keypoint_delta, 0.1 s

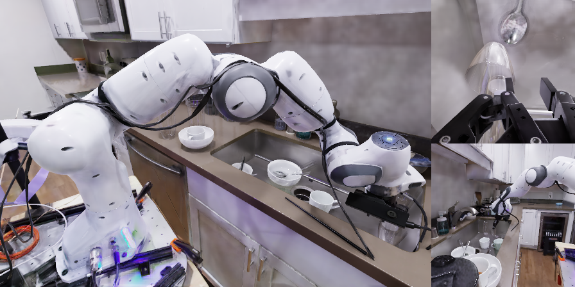R 529 544 501, 35 92 18, -66 11 74, 36. Camera 480, -1 47 88, 100 1 0

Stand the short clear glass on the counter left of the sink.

R521532505502498507508498500
